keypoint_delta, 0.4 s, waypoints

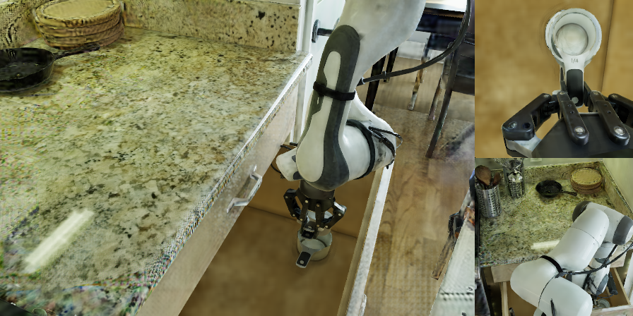R 162 691 662, -3 100 -6, 88 0 -47, 26. Camera 379, 0 59 80, 100 0 0

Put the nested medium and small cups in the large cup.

R500551501524500491477501515
